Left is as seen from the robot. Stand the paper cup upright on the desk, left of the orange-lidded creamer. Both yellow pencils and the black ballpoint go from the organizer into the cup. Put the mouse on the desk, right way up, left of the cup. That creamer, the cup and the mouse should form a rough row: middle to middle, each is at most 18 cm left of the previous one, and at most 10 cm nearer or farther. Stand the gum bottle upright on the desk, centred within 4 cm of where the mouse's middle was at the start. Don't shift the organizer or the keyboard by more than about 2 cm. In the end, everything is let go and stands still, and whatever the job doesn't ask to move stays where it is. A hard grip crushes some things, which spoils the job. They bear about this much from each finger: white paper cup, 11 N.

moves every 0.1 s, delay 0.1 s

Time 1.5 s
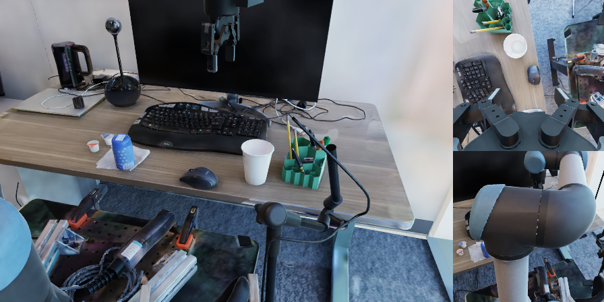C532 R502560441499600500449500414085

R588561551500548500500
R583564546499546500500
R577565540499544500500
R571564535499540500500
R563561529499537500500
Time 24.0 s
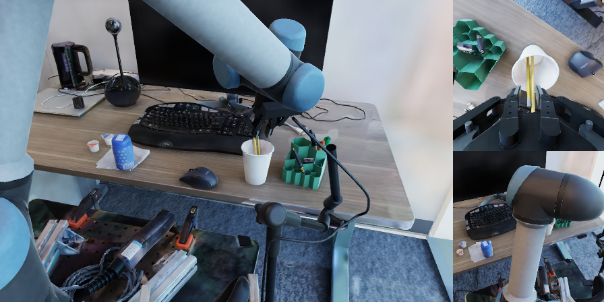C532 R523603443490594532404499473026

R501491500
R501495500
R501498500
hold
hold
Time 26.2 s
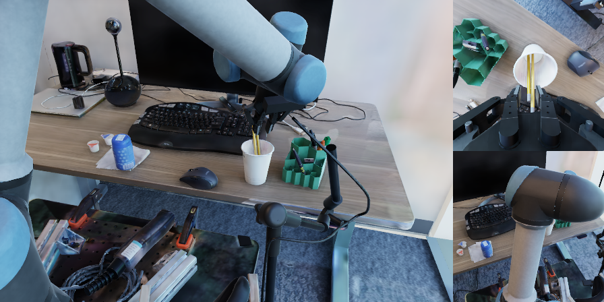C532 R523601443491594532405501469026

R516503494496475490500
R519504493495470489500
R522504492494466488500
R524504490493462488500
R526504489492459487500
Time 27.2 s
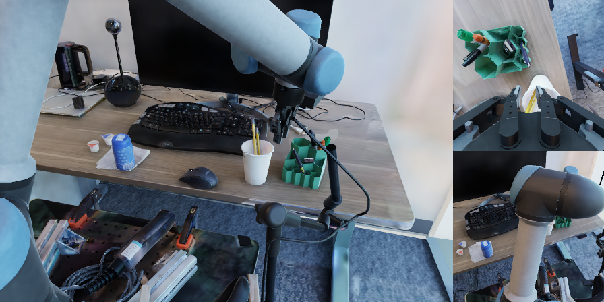C532 R536604437496599513453510412026

R524501489491459493500
R522501489492462494500
R520500490492466496500
R517499492493470497500
R514499493494476498500
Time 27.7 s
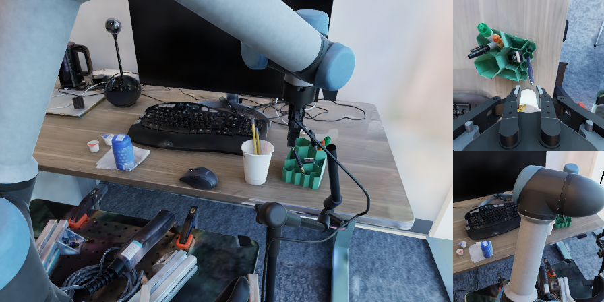C532 R542604434498600504492504400026

R510499495496482498500
R507499497497489499500
R504499499499494499500
R503499500499497499500
R502499500
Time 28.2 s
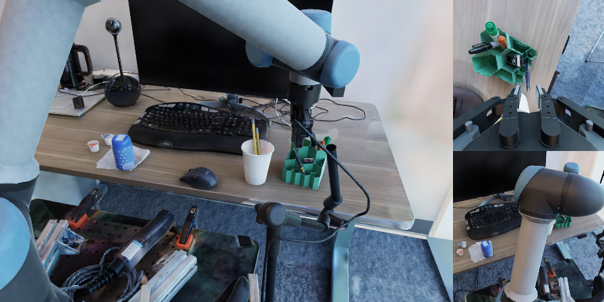C532 R545604433499600500507500400026

hold
hold
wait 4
R500506501
R500512501500499500500
R500518501
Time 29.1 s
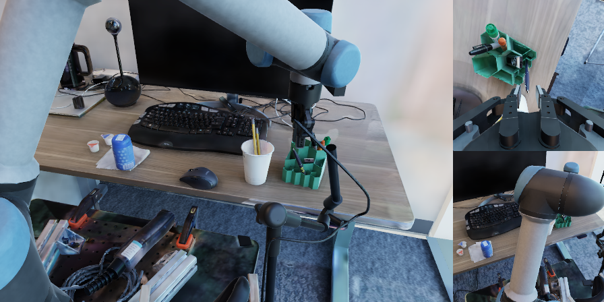C532 R546605433500600500508500400026

R500522501500498501500
R499525501
R499523501
R499523500
R498524500
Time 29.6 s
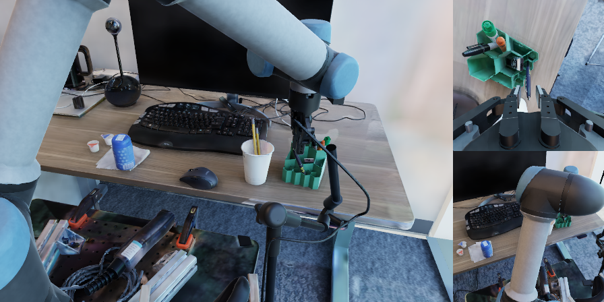C532 R546611433500600500509500400026

R498519499
R498514499
R498508499
R498505499
R498503499500499500474
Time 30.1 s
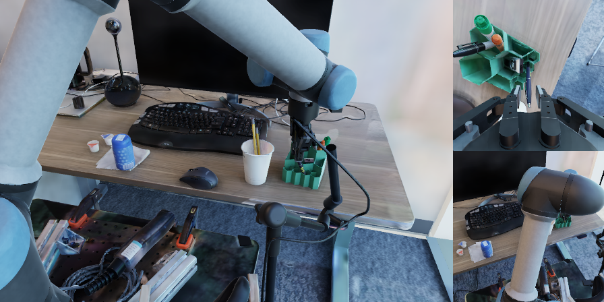C532 R546615433500600500509500400026

R499501499500499500474
R499500500500499500474
hold
R500498500500500500484
R500498500500500500491
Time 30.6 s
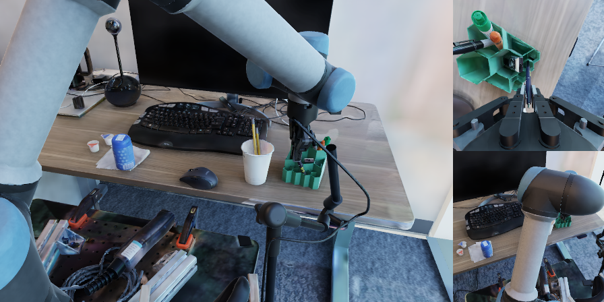C532 R545616433500600500510500401009

R500498500500500500491
R500498500500500500491
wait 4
R498487501
R496476500
R491456500
R486440500
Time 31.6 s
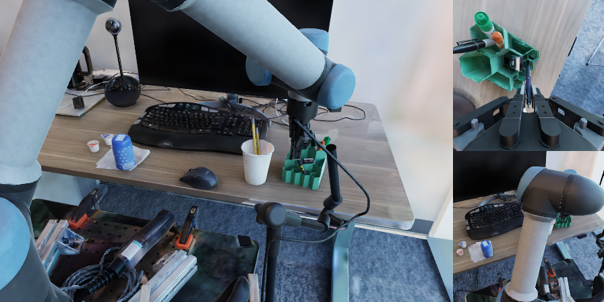C532 R545612433499600500510500401009

R474431502500500503491
R463428504500500507491
R449433507499501512491
R439439510499501517491
R431444512498501520491
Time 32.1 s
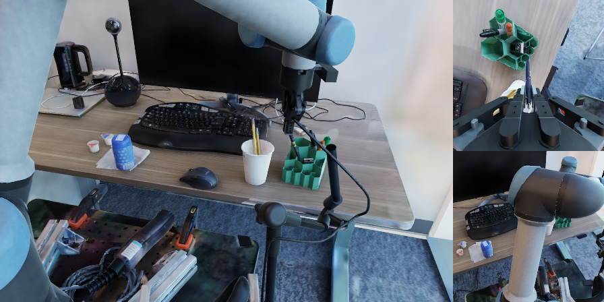C532 R535592434493600499510500401009

R427447514498500521491
R430452513498500520491
R434455513498500519491
R452468509499500514491
R469478506499500509491
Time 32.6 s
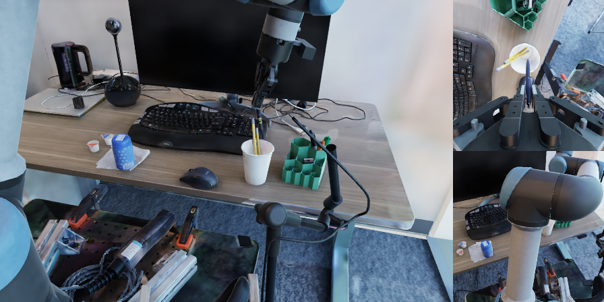C532 R514577437472596497510500400009

R483488504500500505491
R492494502
R496497501
R498499501
hold
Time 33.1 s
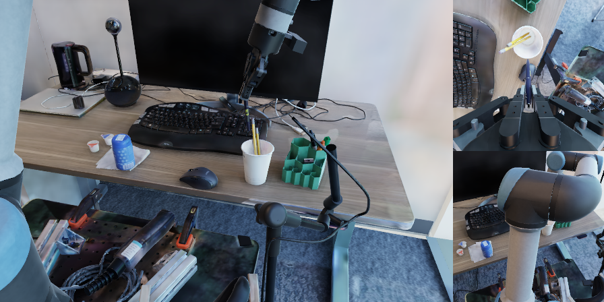C532 R510574438468595497510500400009

hold
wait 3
R506522502
R513568504
R517613503
R514605501
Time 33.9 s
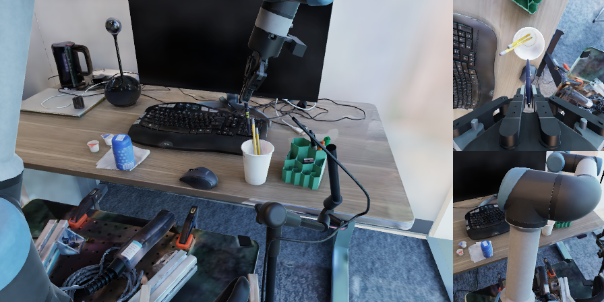C532 R512586439468595497510500401009

R511602498
R506571496
R503547496
R502528496
R501516496
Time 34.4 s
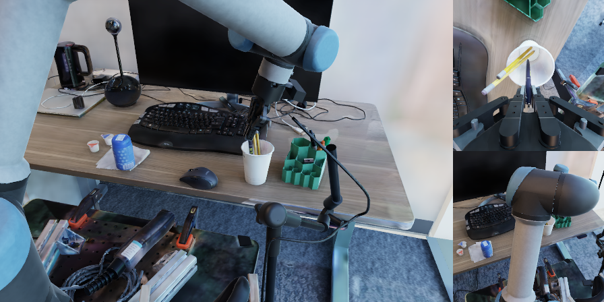C532 R514606439469595497510501401009

R501508497
R501503498
R500498499
R500496500
R500495500
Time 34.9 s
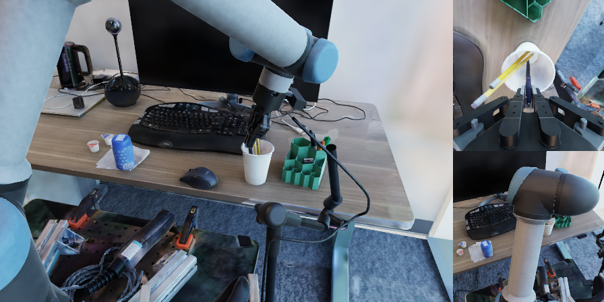C532 R514609439468595497510500400009

R500495500
R500495501
R501496501
R501497501
R501498501
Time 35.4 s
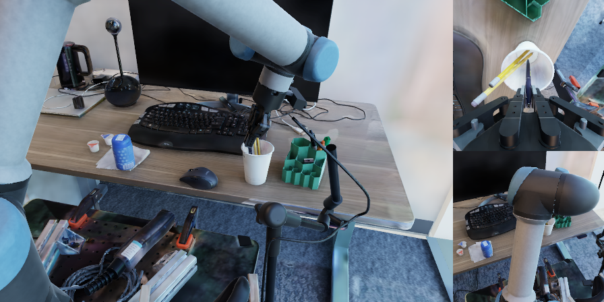C532 R514608438468595497510500400009

hold
hold
hold
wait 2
R500501500500500500517
R499501500500500500517
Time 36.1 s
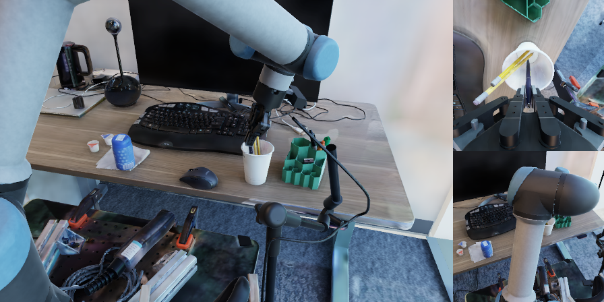C532 R514608439468595497510500400009

R499501500500500500517
R499501500500500500517
R499501500500500501512
hold
hold
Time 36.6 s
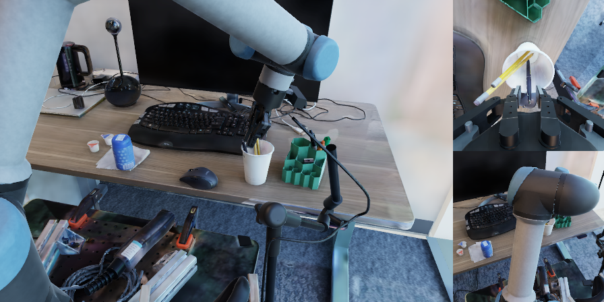C532 R514608439468595497510500400026

hold
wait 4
R497488501
R494476503
R492473504499502494500
R492473505499503488500
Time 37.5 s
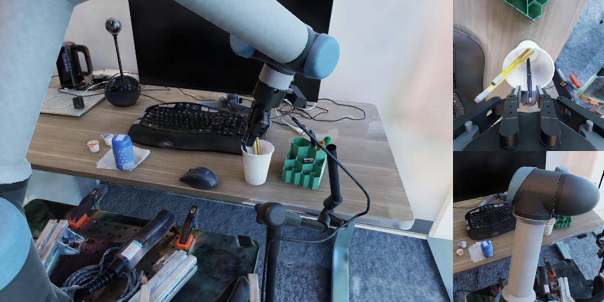C532 R513605439467594497510500400026

R492478505498504480500
R493483504498506475500
R493485504497506471500
R494487504497507469500
R493487504497507468500
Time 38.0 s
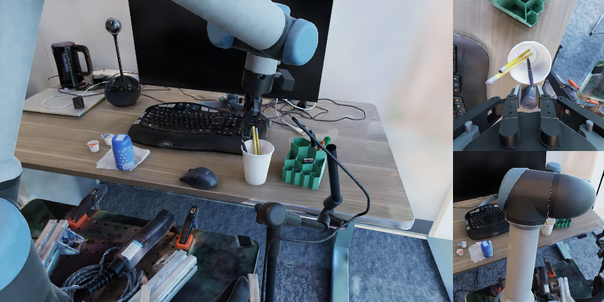C532 R511600440492600495503495400026

R493487504497508467500
R492486504498508467500
R492486505498508467500
R491485505498508467500
R491485505498507467500
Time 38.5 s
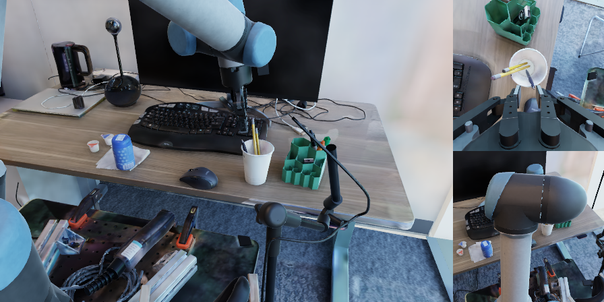C532 R510597441522597492494493400026

R490485505497507467500
R489485505497507467500
R489485505497507467540
R488485505497508467540
R488486505498508467540
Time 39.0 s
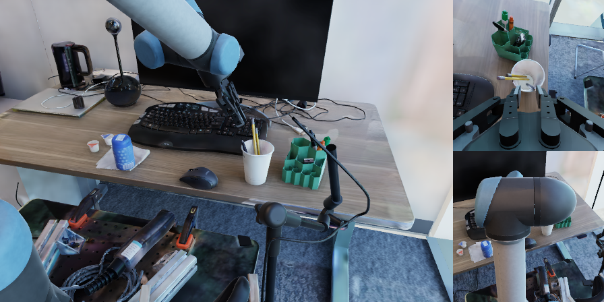C532 R508593443552584486484493401026

R488486505498508467540
R488487505498507467540
R487487505497507467535
R490490503498505475521
R492493502499503482519
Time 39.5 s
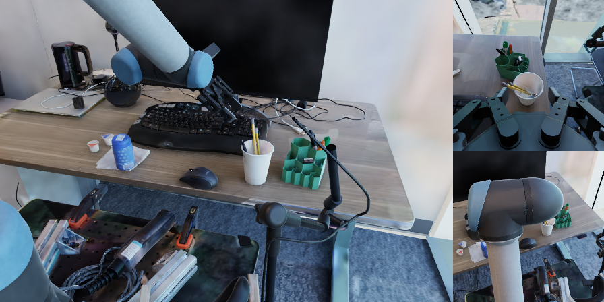C532 R505589444576562479475498403072

R494496501499502490513
R496498501500501495500
R497499500
R497499500
R498499500
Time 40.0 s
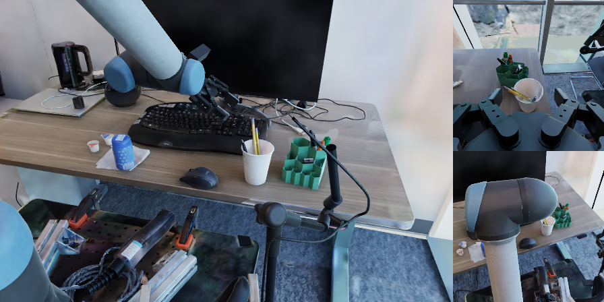C532 R504588444580555477473500404085

hold
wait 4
R502508501
R506527501
R511553501
R515576498
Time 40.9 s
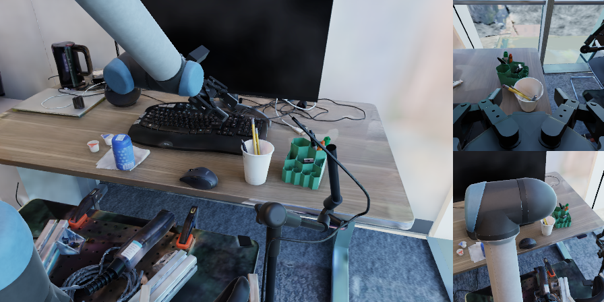C532 R504591445581555477473500404085

R516586495
R514577493
R511556493
R507535494
R505519496
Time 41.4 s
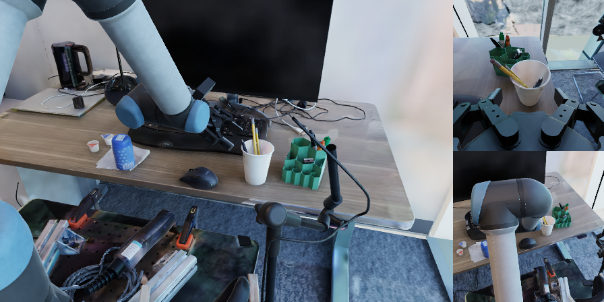C532 R507612444581555478473500404085

R503510497
R502506498
R502504498
R502503499
R501502499
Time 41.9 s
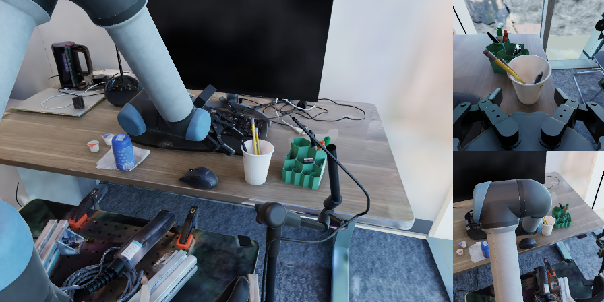C532 R508615443581555477473500404085

R501500500
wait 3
R505502499
R509506498
R514509496
R517511495
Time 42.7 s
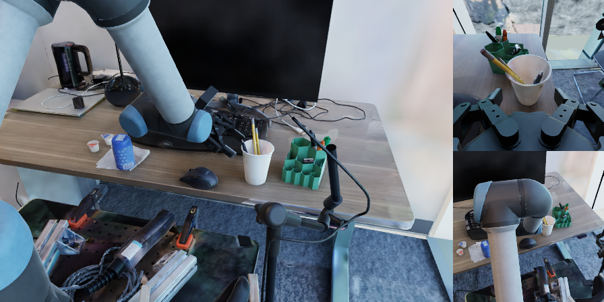C532 R510616442580555477473500404085

R519513495
R517512495
R518512495
R518512495
R519512495
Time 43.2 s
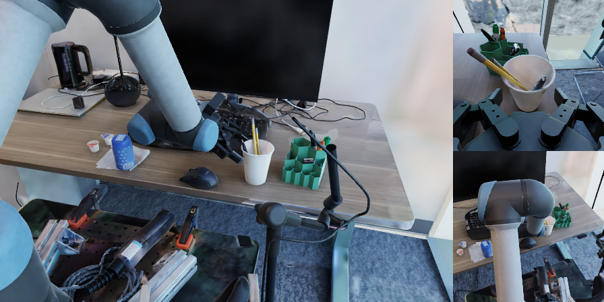C532 R515620441580555477473500404085

R519513495
R519513495
R517512495
R513509497500500500494
R509506498500500500494
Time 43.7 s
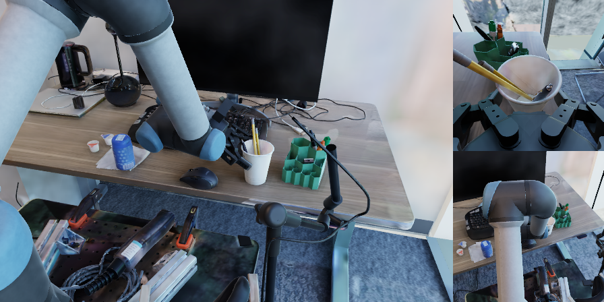C532 R520623439580555477473500404085

R505503499500500500494
R503501500
hold
hold
hold
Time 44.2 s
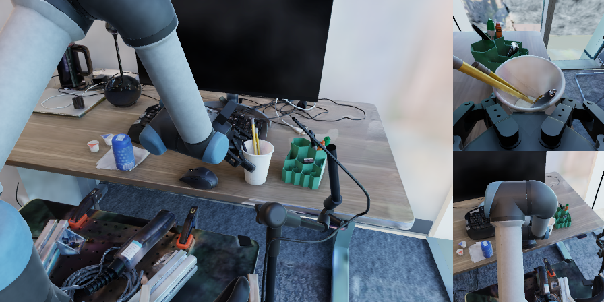C532 R522624439580555477473500404079

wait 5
R499496500
R499491500
R499484500
R499477500
R486466504500497499500
R473456508500495499500
R454450513500491499500
R440447517500488500500
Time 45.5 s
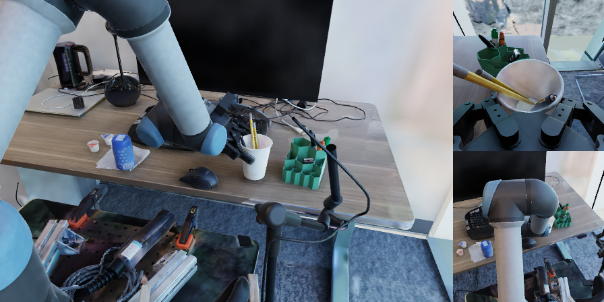C532 R517614441581555480476500403079

R430446520500486500500
R443459516500488500500
R440459517500488500500
R438458517500487500500
R431455519500486500500
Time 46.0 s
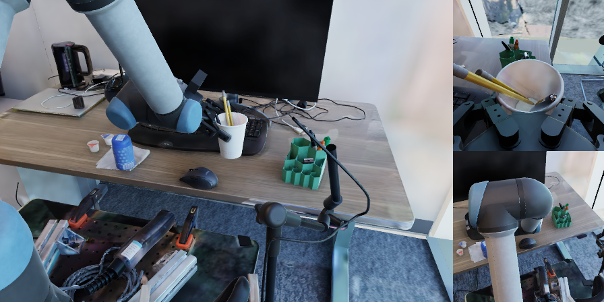C532 R500602445583555490487500401079

R425451521500485500500
R441461516500488500500
R439460516500488500500
R437459517500487500500
R431455519500486500500
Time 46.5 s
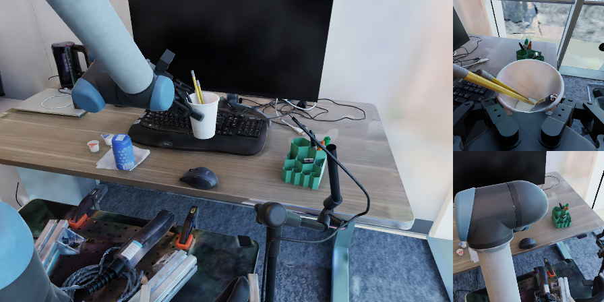C532 R481589451584555501501500400079

R429454519500486500500
R429454519500486500500
R446464514500489500500
R463475510500492500500
R478484505500496500500
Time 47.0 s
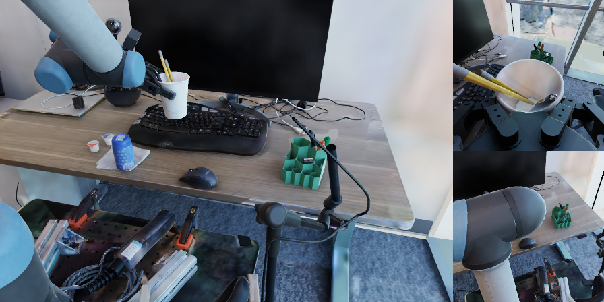C532 R463578456583555512514500401079

R488491503
R494494501
R496496501
R498497500
R499498500
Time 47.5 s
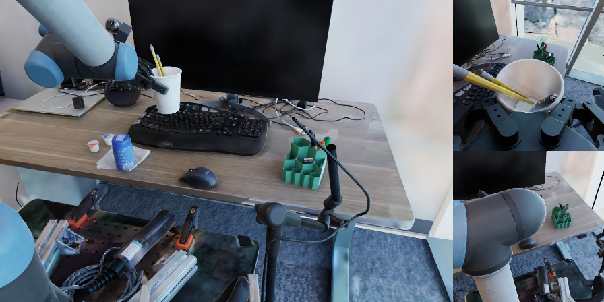C532 R460576457583555513516500401079

hold
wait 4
R497502503
R488507513500499501500
R472515526500499502500
R452525542500499503500
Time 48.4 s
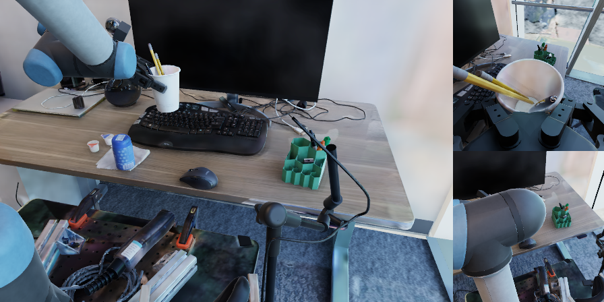C532 R458576458583555514516500401079

R430535555499499504500
R408544563499500505500
R388552566499500504500
R408543550499500503500
R396548546
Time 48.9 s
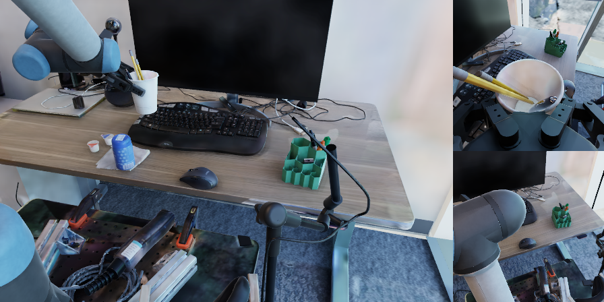C532 R434587475580558514516501401079

R385552539
R406543528
R393548523499500500500
R386550515499501498500
R409541509
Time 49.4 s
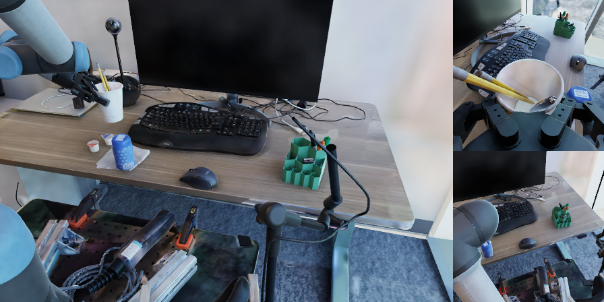C532 R403599485580559514516501401079

R402543503
R403543496499500497500
R404543491500500496500
R413539488500499496500
R432531488500499496500
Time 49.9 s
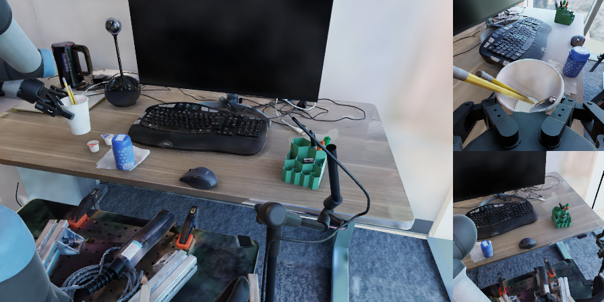C532 R374611485582556513516500401079

R455522491
R474515494
R487509496
R494507498
R497505498
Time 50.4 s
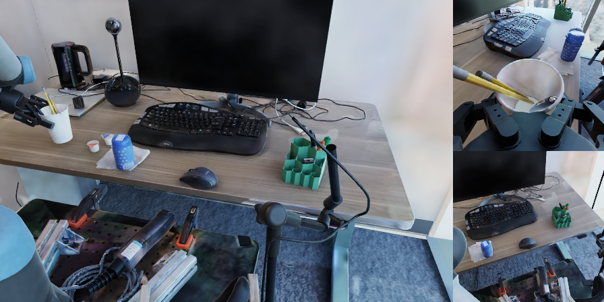C532 R363616483583555514517500401079

R498504499
R499504499
R500503499
hold
hold
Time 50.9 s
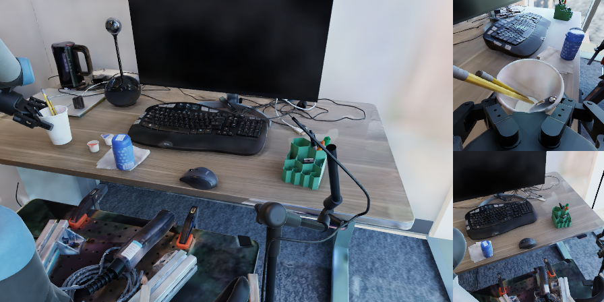C532 R363617483583554514517500401079

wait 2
R500505500
R500511500
R500517500
R500521500
R500520500
R500515500500501500506
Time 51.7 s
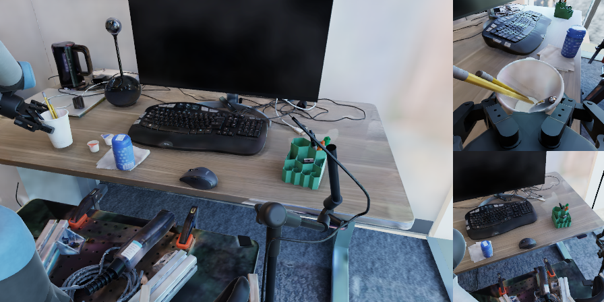C532 R363621483583554514517500401079

R500510500500501500506
R500505500500500500506
R500502500500500500506
hold
hold
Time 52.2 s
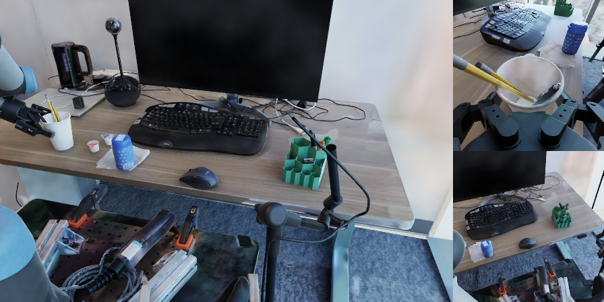C532 R363623483583554514516500401085

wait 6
R489492498
R477485497
R463473495
R452463493
R452450493501502504500
R454441493501504508500
